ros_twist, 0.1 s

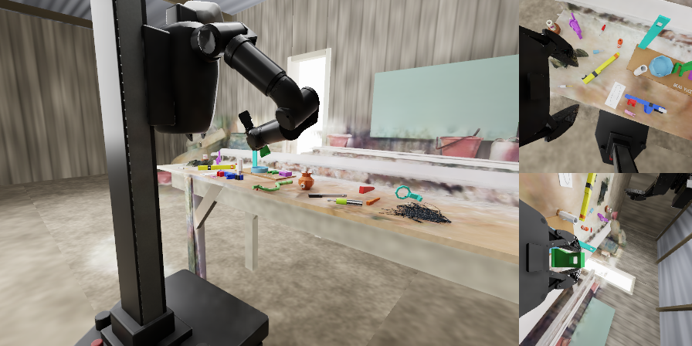R 457 3 188, 83 56 -4, 52 -73 44, 40. L 333 341 168, 12 -8 -99, -97 -23 -10, 92. Camera -577 -840 258, 76 62 -18, 63 -77 0

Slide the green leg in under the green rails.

right_twist: {linear: {x: 0.000, y: 0.000, z: 0.000}, angular: {x: 0.00, y: 0.00, z: 0.00}}
right_gripper: {position: 0.025}
left_twist: {linear: {x: 0.000, y: 0.000, z: 0.000}, angular: {x: 0.00, y: 0.00, z: 0.00}}
left_gripper: {position: 0.092}
